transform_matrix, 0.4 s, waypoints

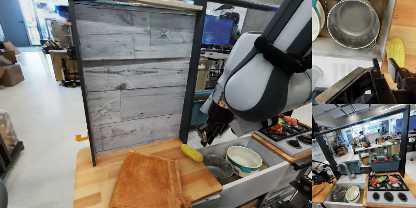R 593 136 183, 20 1 -98, -14 99 -2, 22. Camera 274 458 510, 84 -33 -43, -34 -94 6
matrix: -0.969 -0.141 0.203 0.593 -0.142 0.990 0.010 0.136 -0.203 -0.019 -0.979 0.183; gripper: 0.022

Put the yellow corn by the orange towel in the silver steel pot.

matrix: -0.889 -0.307 0.340 0.594 -0.284 0.952 0.115 0.165 -0.359 0.005 -0.933 0.172; gripper: 0.062
